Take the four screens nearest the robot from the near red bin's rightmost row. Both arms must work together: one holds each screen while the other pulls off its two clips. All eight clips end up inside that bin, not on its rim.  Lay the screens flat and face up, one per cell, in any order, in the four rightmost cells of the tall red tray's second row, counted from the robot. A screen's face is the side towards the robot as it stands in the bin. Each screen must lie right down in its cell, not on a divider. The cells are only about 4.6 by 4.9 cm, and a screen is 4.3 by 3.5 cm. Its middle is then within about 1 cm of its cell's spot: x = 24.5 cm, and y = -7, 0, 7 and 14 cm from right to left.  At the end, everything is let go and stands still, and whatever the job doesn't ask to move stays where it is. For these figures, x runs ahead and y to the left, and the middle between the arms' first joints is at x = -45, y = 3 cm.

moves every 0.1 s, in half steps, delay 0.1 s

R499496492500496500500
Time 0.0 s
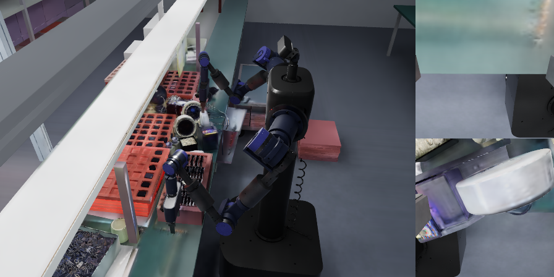C534 R491791759500600500513500599090e542780775 L463804528502600502513498599090e518790513

R502492482500492500500 L501502496
R501480447500476500500 L501502496
R499470415502460500500e453482478
R497476389502450500460e447480469
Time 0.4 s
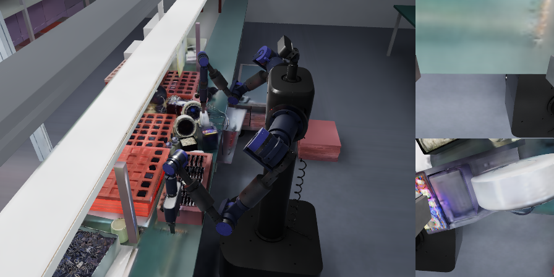C534 R491788751500600500500500600090e538779772 L463804528502600502513498599090e518790513

R495486376500444500460
R497494371500442500460
R497500371500440502461
R497502371500440502477e456480445
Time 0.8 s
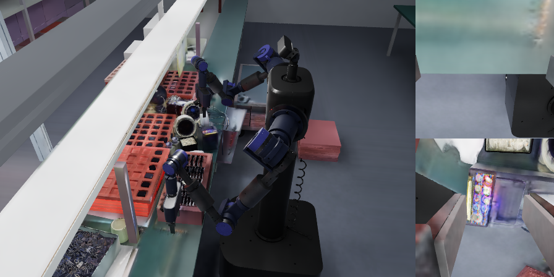C534 R490785725500600501458499591030e527775761 L463804528502600502513498599090e518790513

R499500369500442500493e452474446
R499500371502442500500
R499502371502442500500
R499516371500442500500
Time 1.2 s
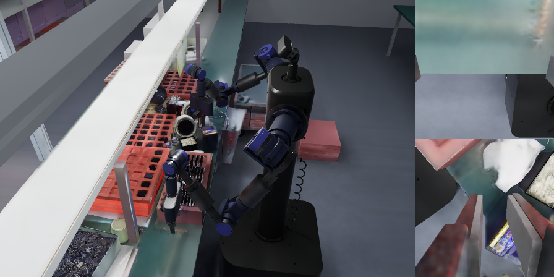C534 R489785697500600501422499563016e518770747 L463804528502600502513498599090e518790513

R499530371500442500500
R500548383500448500500
R500564393500452500500
R503572431500470500500
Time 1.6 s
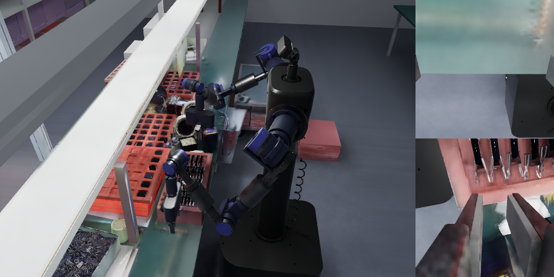C534 R487795667500600500402500520016e515768733 L463804528502600502513498599090e518790513

R505572465500486500500
R506564487502492500500e529532494
R506556497e532532498
R506536497
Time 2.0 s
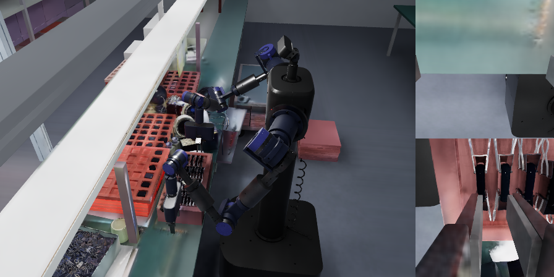C534 R487808663499600501401499513016e518771731 L463804528502600502513498599090e518790513

R506518499
R506508499
R506504499
R506502499
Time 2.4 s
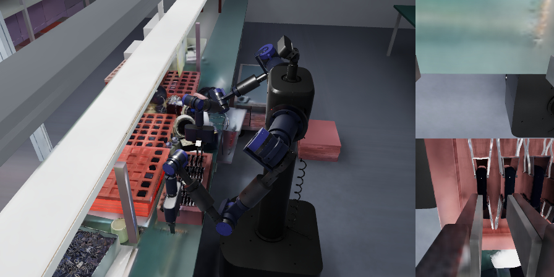C534 R487809663499600501401499513016e520773731 L463804528502600502513498599090e518790513

R504502499
hold
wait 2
R506510499
R510518497
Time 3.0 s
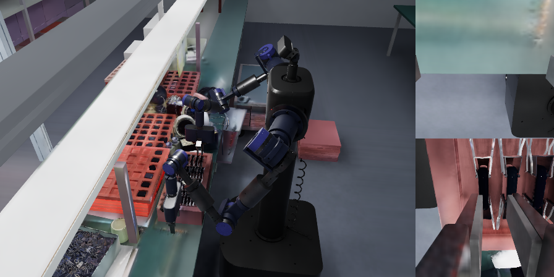C534 R488811663500600501401499513016e520773731 L463804528502600502513498599090e518790513

R510516499
R506514499500502500500
R502508498
R502502500
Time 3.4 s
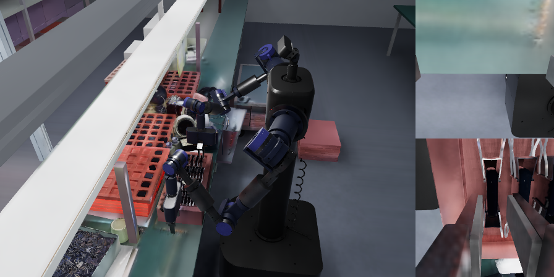C534 R489813662500600501401499514016e522775731 L463804528502600502513498599090e518790513

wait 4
R500500500500498500500
R500506500
R500512500500498500500
R500514500
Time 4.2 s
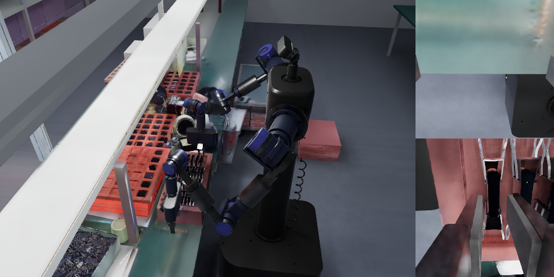C534 R489814662499600501401499513016e522775732 L463804528502600502513498599090e518790513

R500518500
R500516500
R500514500
R500508500 L501498510502502500500e499498490
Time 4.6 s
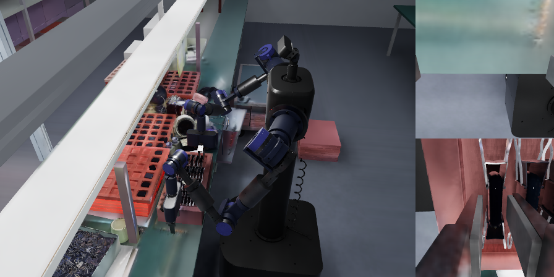C534 R490817662499600501401499513016e523776732 L463804528502600502513498599090e518790514

L502498518504506499500e497498494
R498500500500498500484 L509490549510518501500
R498500500500498500484 L513482583518528500500
R500500500500500500490 L517478609524536501500
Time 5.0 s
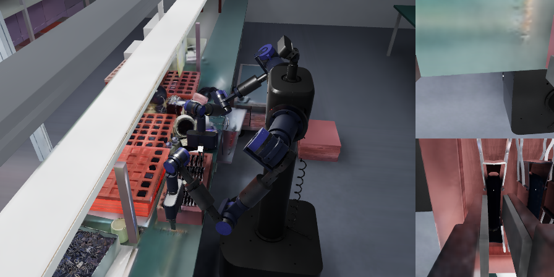C534 R490818662499600501401499512010e524776732 L465802538503600509524490597090e517790517

R500500500500500500490 L519474623527540502500
R500496500500500500490 L519474627527542504500
R500492500 L519474627529540506500e499498540
R500464500 L519472627530540510500e503498534
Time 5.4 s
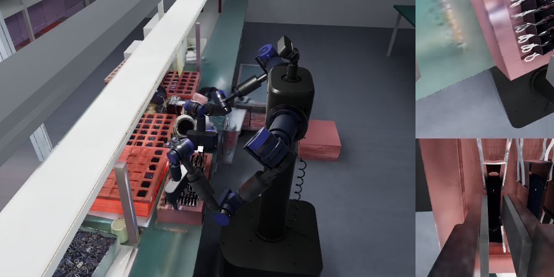C534 R490818662499600501401499512010e523776732 L469797561505596526550475583090e516789528

R500440500 L521472624530540512500
R496434501492500501490e493492491 L521472626530538512500
R498436502484500502490e503502504 L519474627528538514500
R495452509460500505490 L519474627528536516500
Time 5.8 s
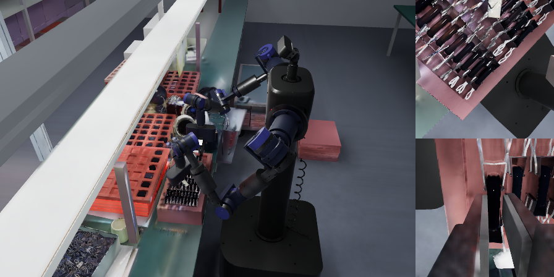C534 R489804662498600495401499512010e524776735 L473790592507588547577465553090e518789537

R494470517441500508490 L521474624531534518500
R491478525432502507490 L521472624531534520500e512502511
R494476527426502508490 L523474624529532520500e504500503
R494476529424504508490 L521474622529530522460
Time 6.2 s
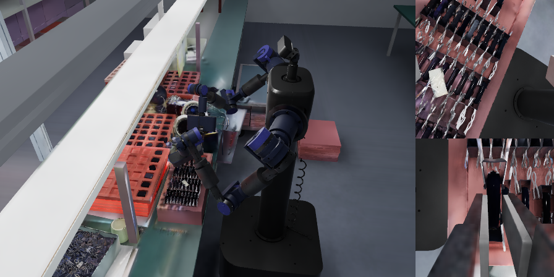C534 R487798666493584446401499512010e542786752 L478783620509576565593470522090e521789543

R494476529424504506490 L521474624530530524460
R496478529426504506490 L521474624530528526462
R496478529428504506490 L521472624532526528478e500498500
R497484521448502503490 L518476606528520525492e490498487
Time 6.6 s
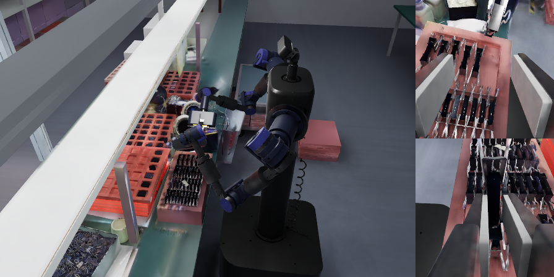C534 R486791671487541410401497513010e569794763 L483776649511560579599488495035e523789547

R498490512466502501490 L516484587521516521500
R501494504484500500490 L509490553512510513500
L505496522504504503500e482496484
L501498508e481496478
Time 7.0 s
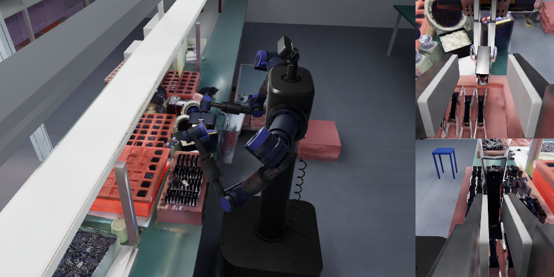C534 R485790673486527405401499514010e577796761 L486774661512552584599499486033e522789546

hold
hold
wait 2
L499504506
L499508510
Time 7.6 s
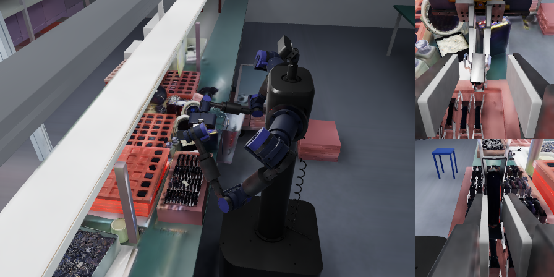C534 R485790673487527405401499514010e577796761 L485775661512552584599499486033e521789544

L499518520500500502500
L498526533e486496486
L497520525e479494479
L498514512
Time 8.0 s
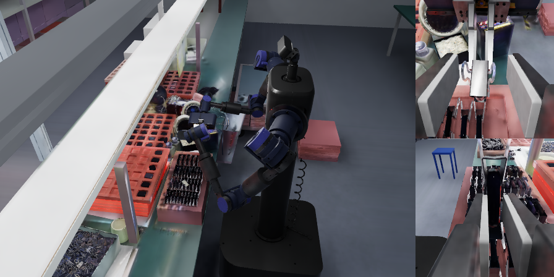C534 R485790673487527405401499514010e577796761 L485779666512552584599500486033e520788544

L499504504500500502467
L500500502500500502467
L500500500500500500486
L500500500500500500486
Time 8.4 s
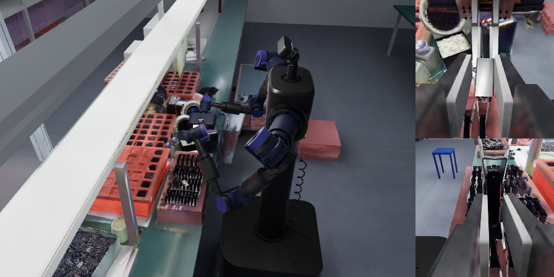C534 R485790673486527405401500514010e577796761 L484780667511553584599501486015e518788543

L500500500500500500486
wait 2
L500498500
L500496500
L500484500500498500490e480492487
L498472500e472488488
L496468501501498504490
L496466501
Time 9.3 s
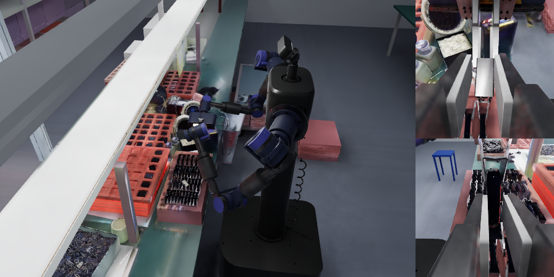C534 R485788673486526404401499514010e577796761 L484777666510554584599502488015e515786542

R500504502 L496472501502498502490
L498486500
L500490500e483492490
L500492500e480492487
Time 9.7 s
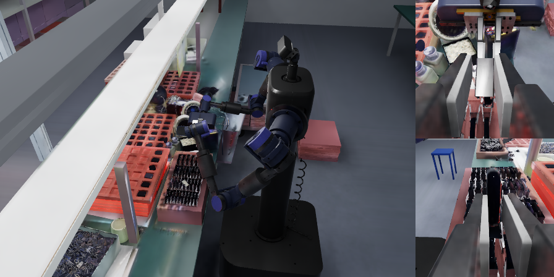C534 R485790673486527405401499514010e577796761 L484771667509552585599502489015e514786541

L508508473
L519520447
L524562440
L526598440500502498490
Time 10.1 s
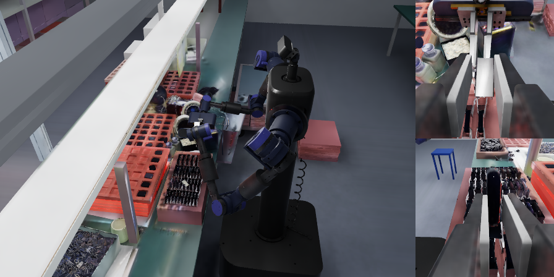C534 R485790673486527405401499514010e577796761 L487776659508552585599503488015e517788534

R500500500496504488491 L518622469497502494490
R500500498495506478491 L508630503497502494490
R500500498493514448491 L507608521e547516504
R500500500489522419491 L506582529e535510518
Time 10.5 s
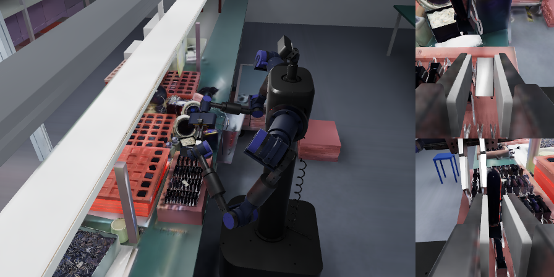C534 R485790673487527405405523520010e577796760 L489802656511553584599501487015e528793526

R500500500487526407491 L507560537
R500500500486526399491 L506544542
R500500500486526399491 L506534542
R500498500486528399491 L505530538
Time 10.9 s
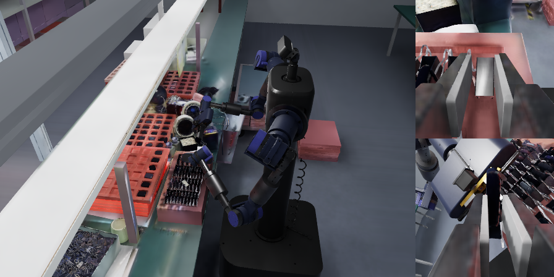C534 R486790673488527404456585530010e578797756 L490814664511553584599499488015e532794530

R500500500486528399491 L503520524
R500500498486528399491e501504466 L504510512
R500498498486528399491e499504462 L501504506500502500514
R500498500487528401491 L500500502500502500507e487496492
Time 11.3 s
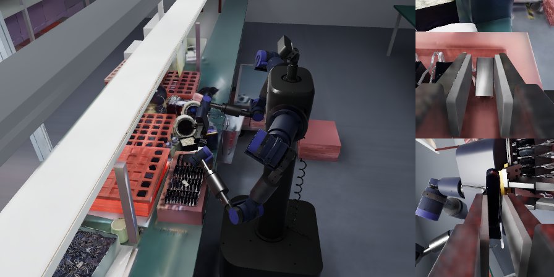C534 R485790673488527404529593522010e578798752 L491817668511553584599499487019e532794533

R500500500487528401491 L500496498e486496488
R500500498484528399491 L499496496
R498500500485526403491 L494470469
R498498500487524407491 L492442443
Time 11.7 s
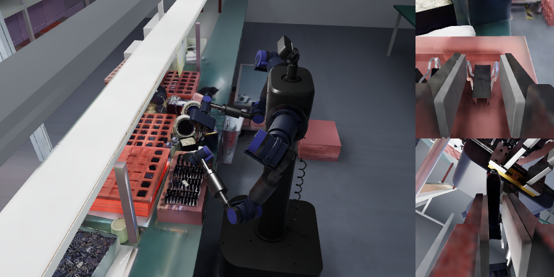C534 R485790673487526404594535497010e578798745 L491813666512553584599500486023e529794531

R500498500491518435491e496500468 L484412440500500500510
R500500498495510462491e500500472 L479388446500500500510
R500500498498504482491 L471376482
L470374514
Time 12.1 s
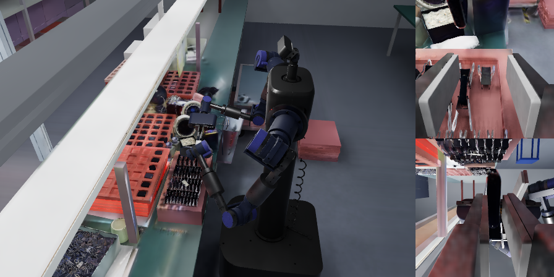C534 R485791673488526404599500487010e577798741 L487795656512553584599499487033e524792527

L474400520
L484432516e467480541
L493468509e491492525
L499490504
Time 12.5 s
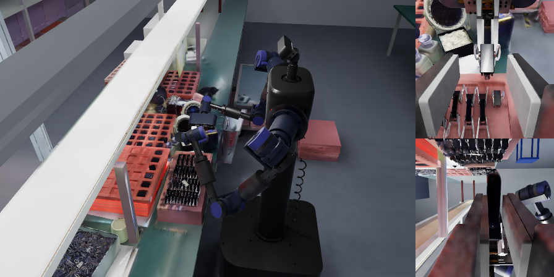C534 R485791673488526404599500487010e577798741 L483776659512553584599500486033e513786534

hold
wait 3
L501504506
L504508512
L507516525500500502500
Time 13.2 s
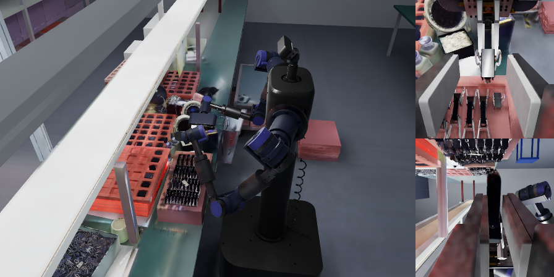C534 R485791673488526404599500487010e577798741 L483776660512553584599500486033e513786536

L511526539
L510520529
L506510517
L501506508500500502468
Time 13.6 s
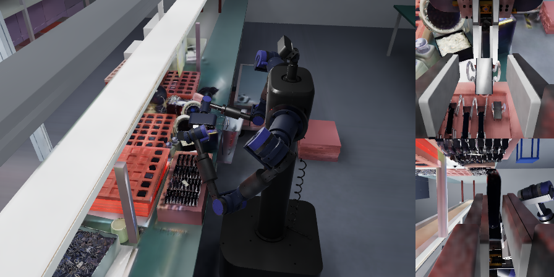C534 R485791673488526404599500487010e577798741 L484780666511553584599500487033e515787538

L500502502500500502468
L500500500500500500486
L500500500500500500486
L500500500500500500486
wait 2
L500498500
L500496500
L498484500500498502490
L498472500
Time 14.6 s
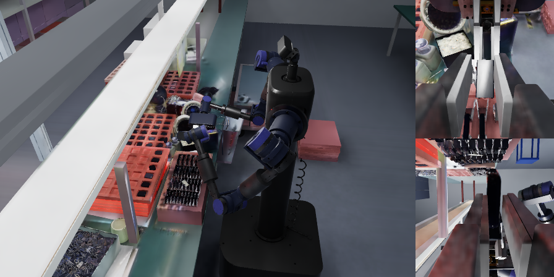C534 R485791673488526404599500487010e577798741 L484780666510553584599501487015e515787539

L498468500500498502490e482490498
L496466501e480490499
L498474500502498502490
L500486500
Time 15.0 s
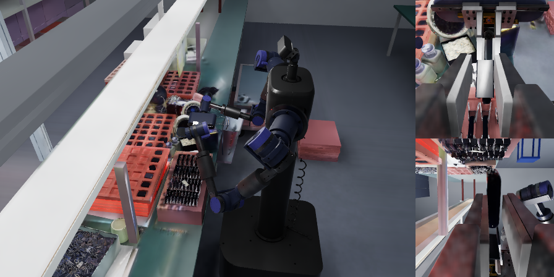C534 R485790673487525404599501487010e577798741 L484774666508553584599503489015e512785540

L500490500
L498492500
L507504477
L518516453
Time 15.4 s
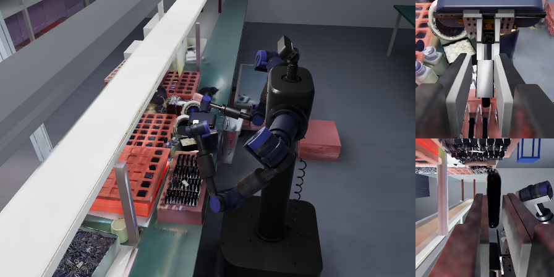C534 R485790673487525404599501487010e577798741 L485772666508552585599503489015e513785539

L524556440
L526586436500502498490
R500500500501500506491 L518612465497502494490
R500500500502498512491 L508624497
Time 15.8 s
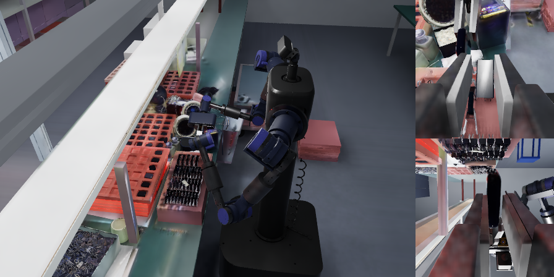C534 R485790673487525404599502487010e577798741 L489785655509552585599502488015e522791528

R500500500505488540491 L505614509499502496490
R500500500509482565491 L506604513
R500500500511478581491 L504580516
R500500500513474593491 L504560514
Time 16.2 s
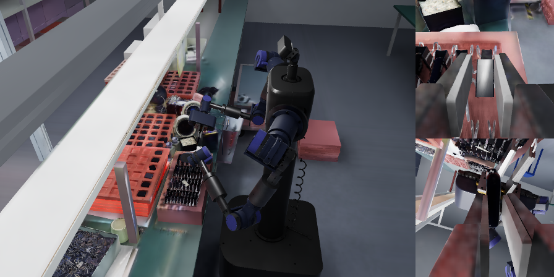C534 R485790673487526404592540499010e577798743 L489809656511553584599501487015e529794523

R500500500513474593491 L501538510
R500500500513476593491e501500508 L501522506
R500500502512478587491e503500504 L503510504e509504509
R500500500511478579491 Le509502507
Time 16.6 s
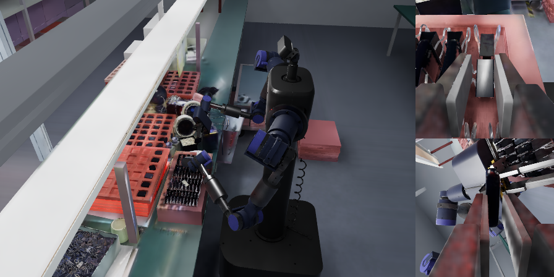C534 R485790673487526404531593521010e578798747 L489816658511552584599500487015e532795524

R500500500507486552491 L500498502500500500514
R500500500503494524491 L500498500500500500507
R500500500502496512491 L497462492500500500534
L492426487500500500532
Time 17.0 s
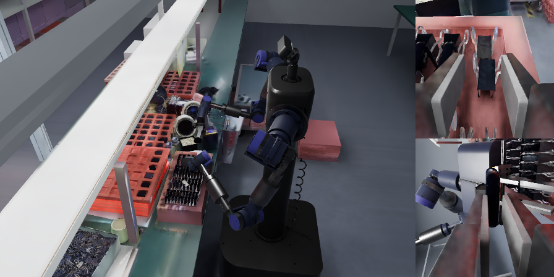C534 R485790673487526404504596526010e578798748 L490815658511553584599500487033e531794525

L475380507500500500515
L465348525
L471388528
L483444522
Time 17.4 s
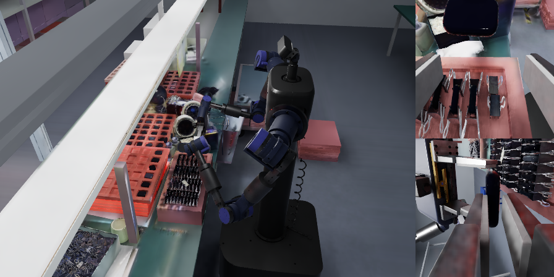C534 R485790673487526404503596526010e578798748 L484787661511552584599500487057e521790531

L493480511
L498494502
hold
hold
